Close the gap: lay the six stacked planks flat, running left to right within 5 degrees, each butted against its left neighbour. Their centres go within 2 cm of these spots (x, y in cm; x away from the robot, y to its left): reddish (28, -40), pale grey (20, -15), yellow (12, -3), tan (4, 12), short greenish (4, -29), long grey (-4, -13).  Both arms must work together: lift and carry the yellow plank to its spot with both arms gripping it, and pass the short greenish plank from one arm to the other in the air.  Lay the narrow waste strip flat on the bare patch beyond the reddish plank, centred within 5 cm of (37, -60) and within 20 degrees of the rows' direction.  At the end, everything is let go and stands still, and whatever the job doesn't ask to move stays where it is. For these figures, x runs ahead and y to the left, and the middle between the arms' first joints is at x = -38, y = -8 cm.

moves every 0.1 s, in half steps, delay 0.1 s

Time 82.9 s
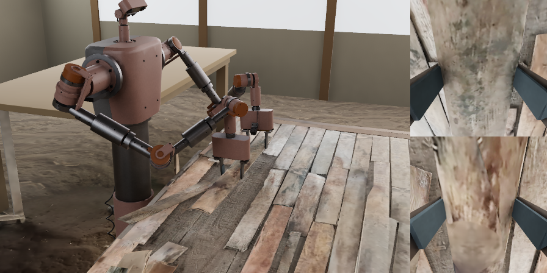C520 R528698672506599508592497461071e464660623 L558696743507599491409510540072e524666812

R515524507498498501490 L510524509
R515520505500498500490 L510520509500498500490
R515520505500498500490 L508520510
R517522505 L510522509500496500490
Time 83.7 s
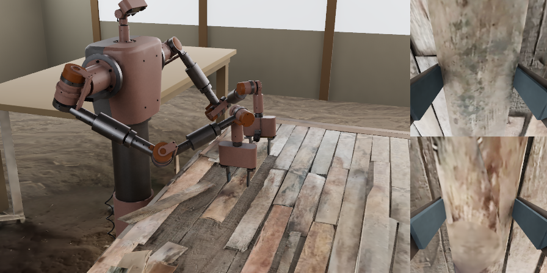C520 R534707675506600508593498464071e465659626 L562705746506599492408509537072e522668816

R510514503 L506514506
R510512503 L506514506499498498490
R509510501 L506512504
R505508502500500500490 L504508505
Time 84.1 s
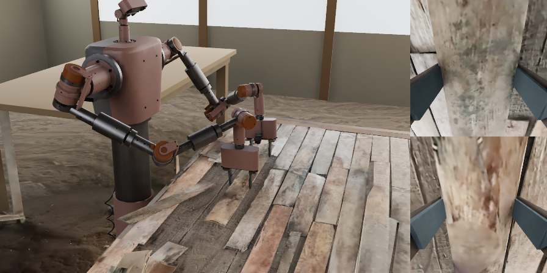C520 R536710675506600508594497465071e465659627 L563708747507599492407510536072e521669818

R504508501 L504506505
R504508501 L504508505
R504508501498500501490 L505508502
R505506502 L505506502500498500490
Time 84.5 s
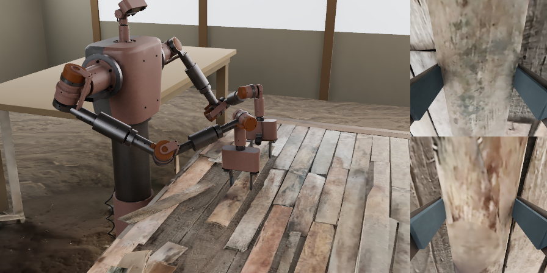C520 R537712676506600508594497466071e465659628 L564709748507599492407510535072e521669818

R505506502 L503506503
R504506501e498504511 L503504503
R504506501500500500490 L503504503
R503504501 L501504502
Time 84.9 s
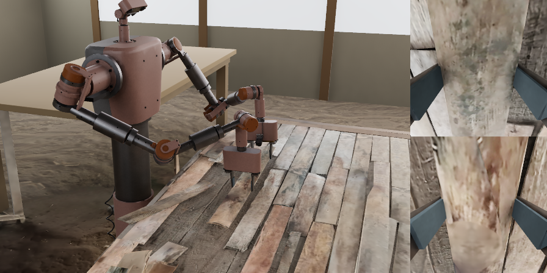C520 R538713676506600507594497466071e465658630 L564710748507599492407510535072e520670819

R502504499 L501504502
R503504501 L503504501
R504504501 L503504503
R504504501 L503504503
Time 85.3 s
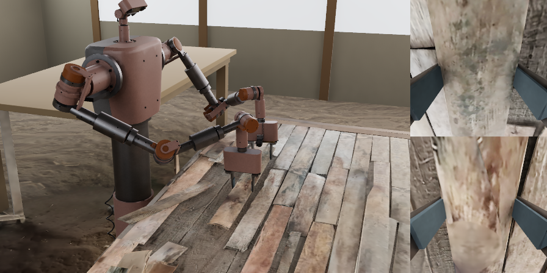C520 R538714676506600508594497466071e465659630 L565711748507599492407510535072e520670819

R502504499500498500490 L501504502
R503504501 L501504502
R503504501 L503504501
R503504501 L503504501
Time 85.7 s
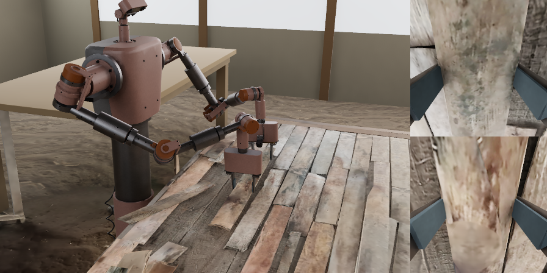C520 R539715677506600508594497467071e465658631 L565712749507599492407510534072e520670819

R504504499 L503502503
R504504499 L503502503500498500490
hold
hold
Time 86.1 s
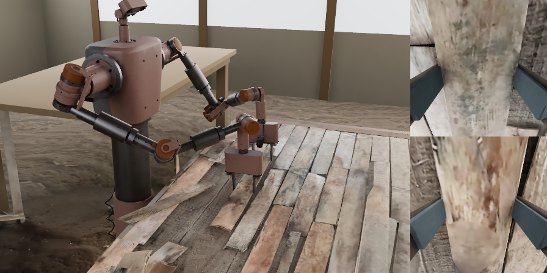C520 R540715677506600508594497467071e466658631 L565713749507599492406510534072e520670819

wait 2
L498500501
R499500498 L496500499
R497500497 L495500498
R497500497500498500490 L495500498
R497502497 L495500498
